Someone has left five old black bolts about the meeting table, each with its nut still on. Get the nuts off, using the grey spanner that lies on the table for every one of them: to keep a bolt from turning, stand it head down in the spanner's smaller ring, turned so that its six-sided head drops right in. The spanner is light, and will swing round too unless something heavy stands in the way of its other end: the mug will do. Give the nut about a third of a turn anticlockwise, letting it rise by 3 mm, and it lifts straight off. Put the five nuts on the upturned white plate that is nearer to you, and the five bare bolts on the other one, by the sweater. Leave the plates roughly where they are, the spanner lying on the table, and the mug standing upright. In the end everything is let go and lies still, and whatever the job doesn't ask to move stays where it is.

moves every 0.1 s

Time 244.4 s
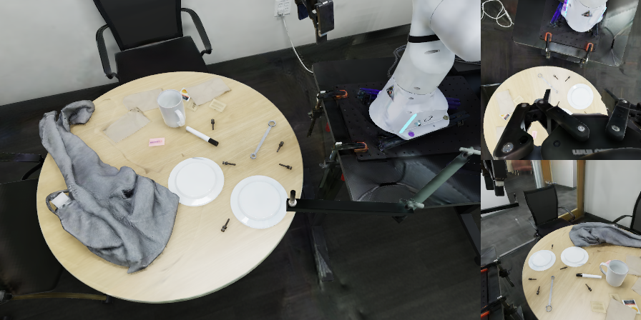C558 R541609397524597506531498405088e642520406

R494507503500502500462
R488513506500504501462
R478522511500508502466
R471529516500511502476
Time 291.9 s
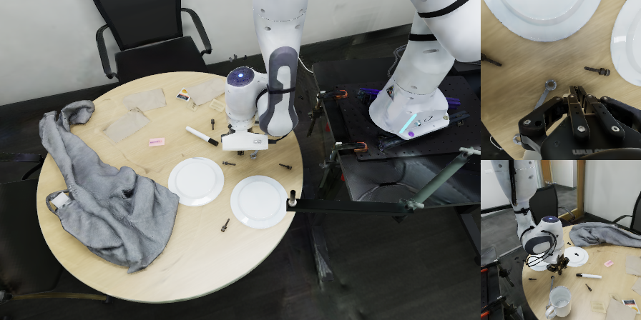C558 R502726396500600500400500495012e542560398

R527474500500499500490
R530485500
R527496500
R521503499
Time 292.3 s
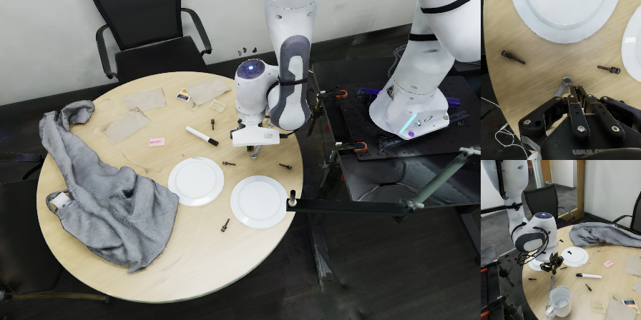C558 R510721396502600499400502494012e545554398

R512504499
R504507500
R499509500
R496511500
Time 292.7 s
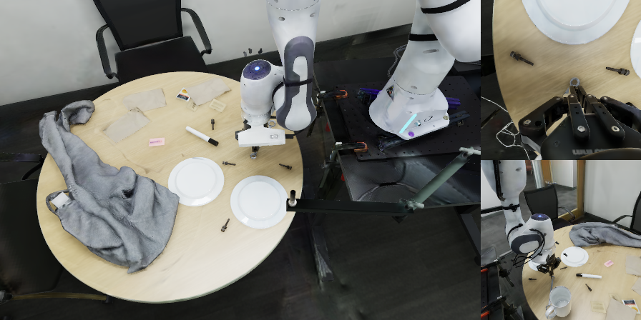C558 R514722396502600499400502494012e545554398

R495514500
R495517500
R494517500
R493515501
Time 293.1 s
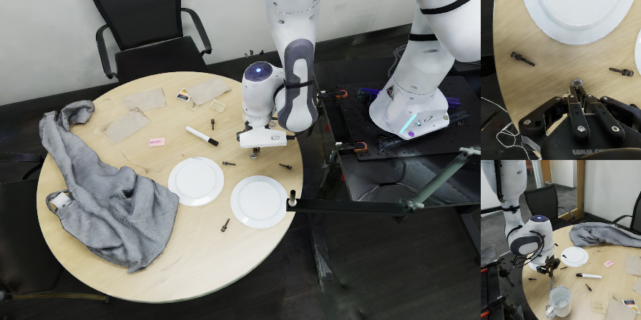C558 R515724396502600499400502494012e544555398

R491513501
R490511501
R489510501
R489510501
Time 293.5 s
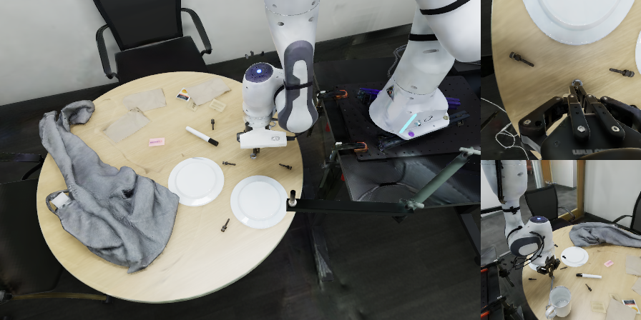C558 R514724396501600499400501494012e544556398

R491510501
R494508502
R497505502
R499502502
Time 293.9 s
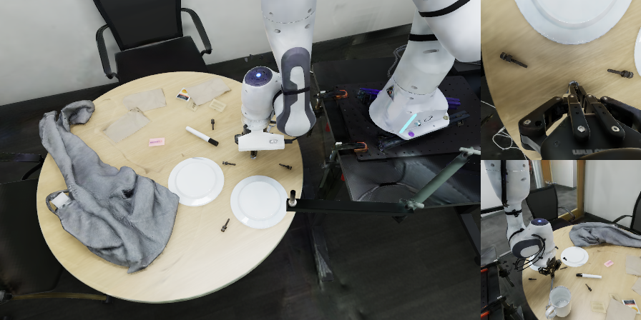C558 R513727396500600499400500494012e542559397

hold
R500497501
R500497500
R501497500
R501497500
R501497500
R501497500
R501497500
R501497500
R501497500
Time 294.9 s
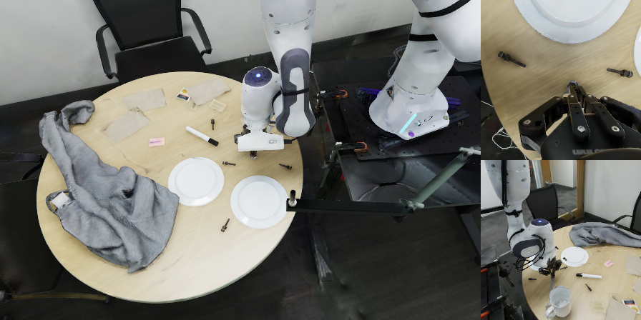C558 R512727396499600500400499494012e542560397

R502498500
R503498500
R503499500
R503499500
R502499500
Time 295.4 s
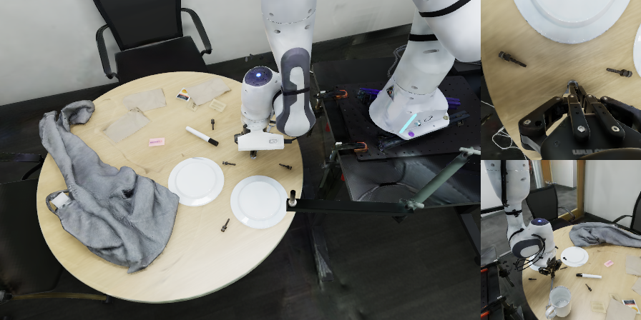C558 R512727396499600500400499494012e542559397

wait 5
R501501498
R501501497
R501501497
R501501497
R501501497
R501501497
R501501497
R500501497
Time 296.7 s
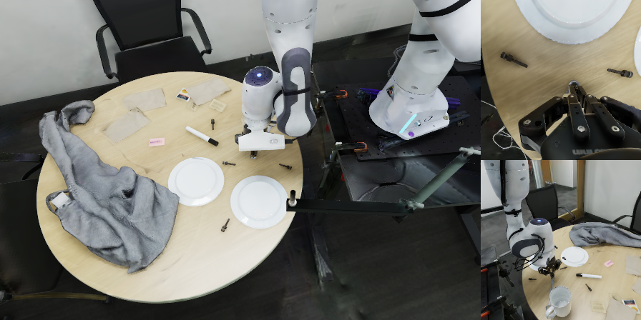C558 R513727396499600500400499494012e542559396

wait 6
R500502500
R500503500
R499503500
R499504500
R499504500
R499505500
R499506500
R499506500
R499507500
R499507500
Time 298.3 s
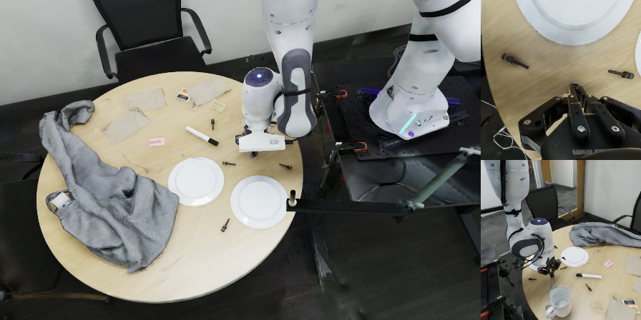C558 R513727396500600500400500494012e542559396

R498508500
R498508500
R497509500
R496510500
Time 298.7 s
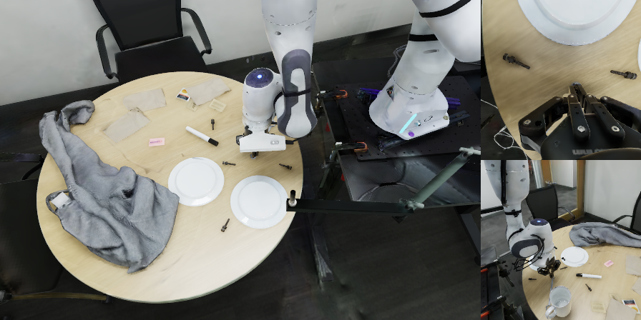C558 R514727396500600500400500494012e542560396

R496510500
R495510500
R495509500
R495509500
R495509500
R495509500
R495509500
R497509500
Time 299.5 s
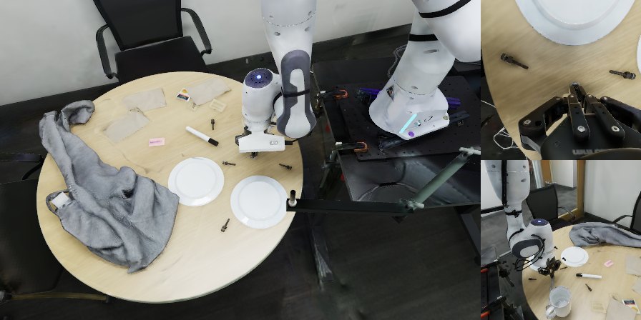C558 R513728396500600500400500494012e542560396

R498509500
R498507500
R497503499
R497501499
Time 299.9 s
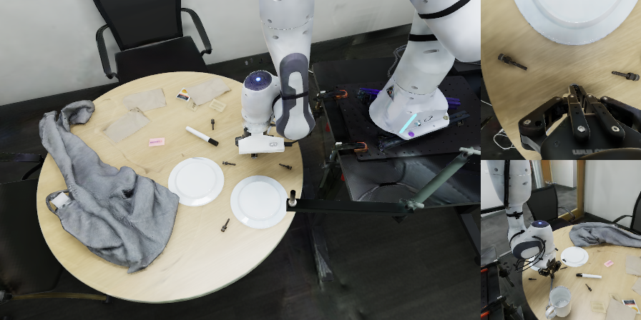C558 R513730396500600500400500494012e541562396

R498501499
R498501499
R498501499
R500501504500491501490
R501500509500483501490
R502500509500469500490
R502500509500459500490
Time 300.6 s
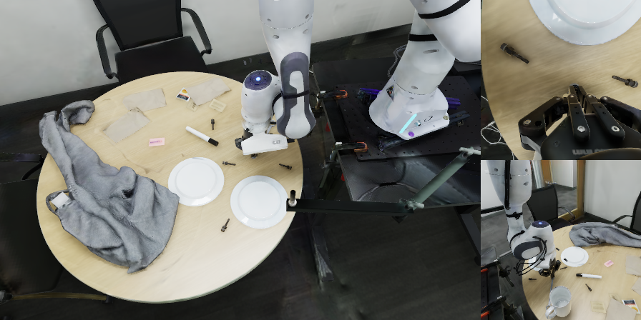C558 R513730396500600500403500476012e541562397

R502500508500449500490
R501500507500442501490
R501499506500437501490
R501499506500436501490
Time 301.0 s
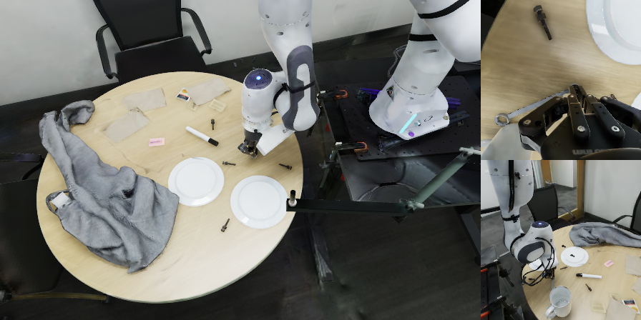C558 R513730397500600500431500428012e541562398

R501499505500435501490
R501499505500435500490
R501499504500434500490
R501498504500434500490
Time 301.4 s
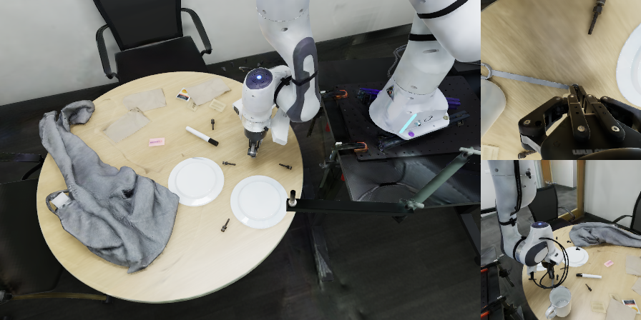C558 R513729397500600500490500401012e541563400

R501499505500434500490
R501499505500434500490
R501499505501436500490
R502500505501438500490
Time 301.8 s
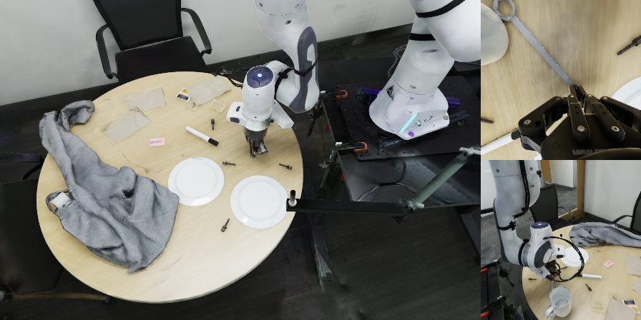C558 R513729397499600499552499415012e541563404

R502500505502444500490
R502500505502450499490
R502499504502459499490
R502499504501467499490
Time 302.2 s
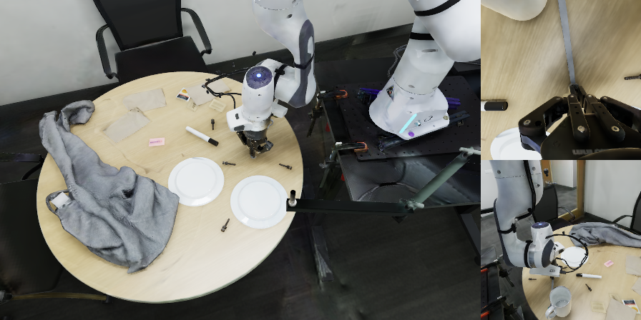C558 R513729397500600499586500448012e541563408

R503498504501478500490
R503496504501487500490
R504493504502492500490
R505491504502495499490
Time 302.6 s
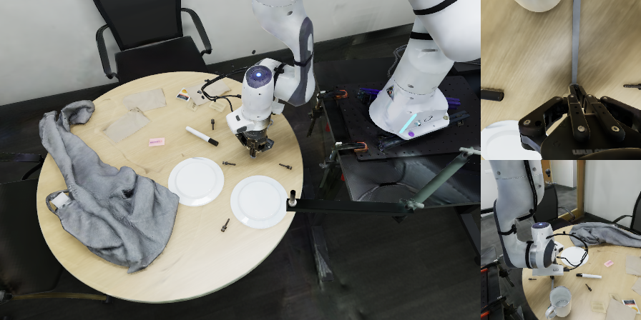C558 R513729397500600499591500459012e541563410

R505487504502496499490
R505483504502497499490
R505478504501497500490
R505474504
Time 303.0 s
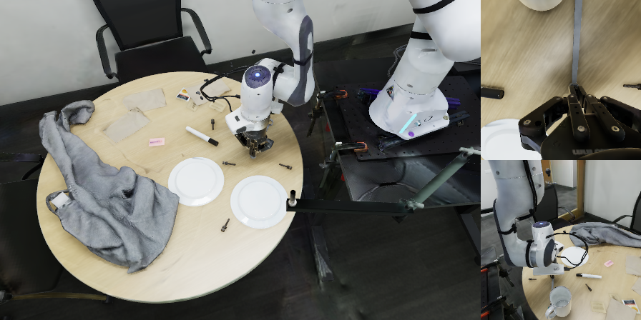C558 R512728397500600499592500460012e542562412

R507470505
R508467505
R509462505
R510457504
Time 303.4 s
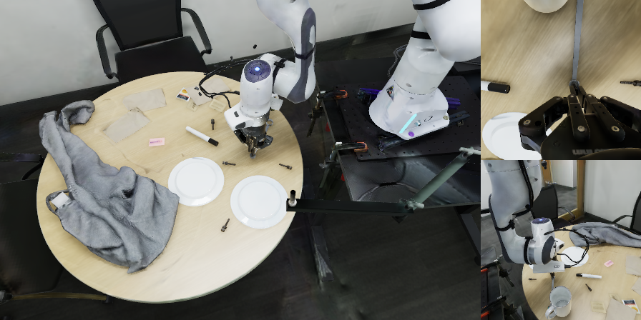C558 R511724397499600498592500461012e544559414

R511461490502497499490
R513467475502494499490
R514475474502494499490
R514481468503493499490
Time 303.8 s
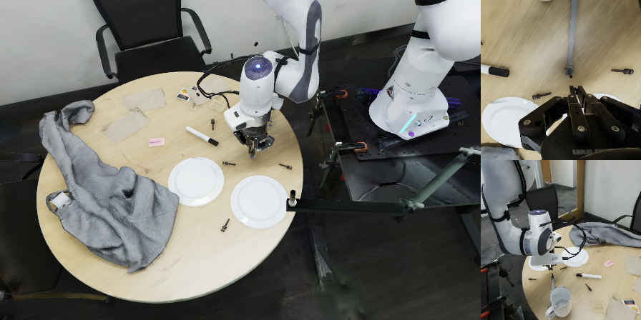C558 R512718390499600497593500465012e547554414

R513485465503493499490
R512486460503493499490
R510487470503496500490
R509487470504496500490
